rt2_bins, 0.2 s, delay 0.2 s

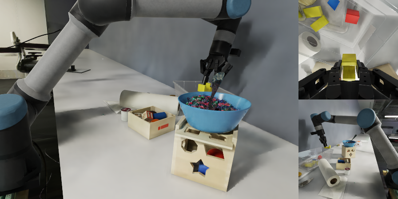R 686 -46 184, -31 -8 -95, 23 -97 1, 28. Camera 126 -626 350, 43 85 -31, 90 -44 5

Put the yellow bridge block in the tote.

0 130 129 113 128 130 128 237
